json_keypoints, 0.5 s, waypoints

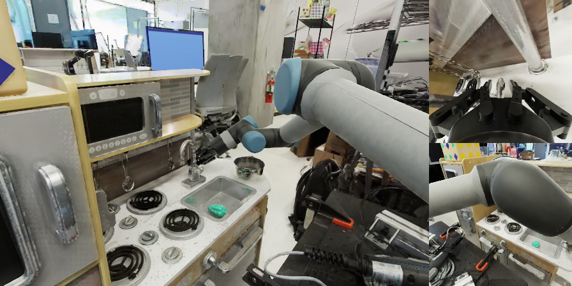R 871 -233 120, 51 65 -57, 24 -74 -63, 44. Camera 223 390 562, 61 -71 -36, -75 -66 3
{"arm": {"points": [810.5, -311.5, 188.6, 863.5, -209.8, 140.8, 878.7, -257.1, 100.1]}}

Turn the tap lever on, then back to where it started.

{"arm": {"points": [804.2, -308.3, 199.4, 855.1, -213.4, 141.9, 874.0, -247.7, 119.6]}}
